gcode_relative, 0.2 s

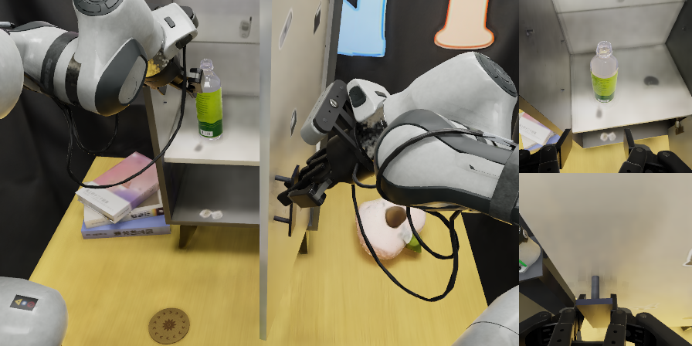R 264 -65 528, 18 65 -74, 96 -28 -1, 31. L 509 163 549, 62 -9 -78, -13 -99 1, 60. Camera -333 -71 1080, 75 7 -65, 9 -100 0

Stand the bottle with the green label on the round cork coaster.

T1 G91 G1 X0.0 Y0.0 Z0.0 A0.0 B0.0 C0.0 S0.0
T2 G91 G1 X22.4 Y-3.7 Z-2.5 A0.4 B-0.4 C-0.5 S59.7
